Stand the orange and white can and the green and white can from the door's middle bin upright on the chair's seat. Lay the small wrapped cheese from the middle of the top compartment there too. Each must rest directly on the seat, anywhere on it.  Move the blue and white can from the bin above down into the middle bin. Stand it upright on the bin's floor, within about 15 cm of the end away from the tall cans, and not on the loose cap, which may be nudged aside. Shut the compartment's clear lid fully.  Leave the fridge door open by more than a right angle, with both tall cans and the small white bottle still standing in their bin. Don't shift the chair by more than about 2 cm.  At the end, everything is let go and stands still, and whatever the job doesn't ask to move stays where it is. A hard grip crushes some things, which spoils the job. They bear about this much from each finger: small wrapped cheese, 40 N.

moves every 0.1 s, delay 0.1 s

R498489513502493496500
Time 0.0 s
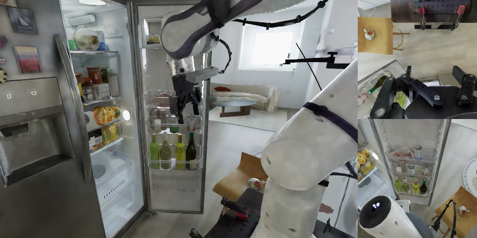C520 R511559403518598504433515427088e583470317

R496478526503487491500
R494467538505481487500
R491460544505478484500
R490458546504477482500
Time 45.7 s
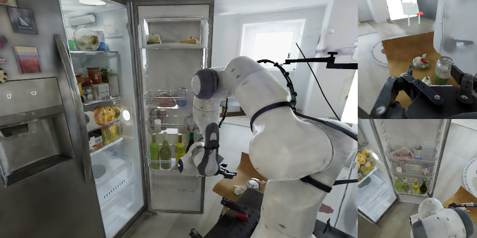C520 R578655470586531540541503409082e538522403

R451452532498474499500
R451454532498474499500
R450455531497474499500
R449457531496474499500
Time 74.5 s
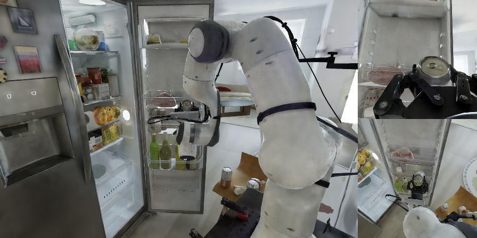C520 R513564494502448586600493493067e531494381

R492515511511496504490e474540517
R492514515512495504490
R490507511512495504490
R490502512510495504490
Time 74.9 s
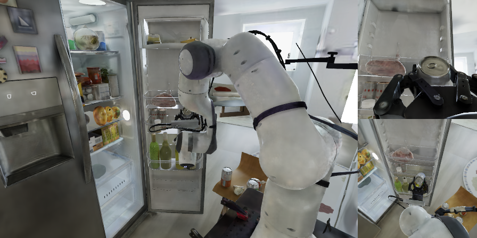C520 R514574499503446584600494493067e526504387

R491495513509495504490
R492490514508496504490
R494488513507496504490
R494488512506496504490e494511502
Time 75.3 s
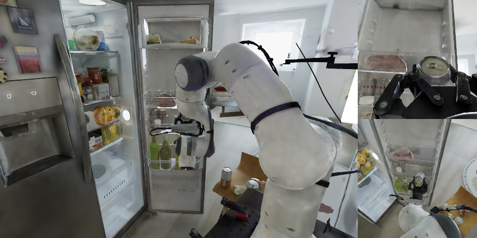C520 R513579504502443582600493493067e523512390

R494489510505495504490e493509500
R493489508505495504490
R491489506505495504490
R490489505505495504490
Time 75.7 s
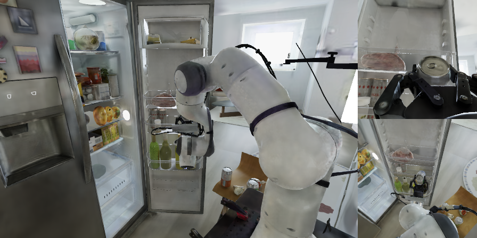C520 R514580508502442581600494493067e522516392

R490489505504495504490
R491488503504496504490
R492486500504496504490
R492485498504496504490
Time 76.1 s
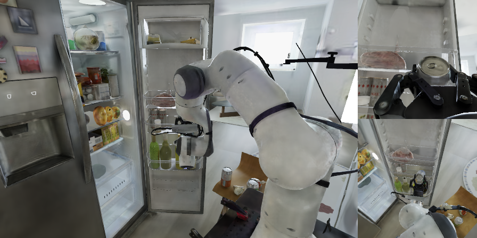C520 R513581510502442581600494493067e522518393

R492485497504496504490
R493485497504496504490
R493485497504496504490
R493486496503496503490
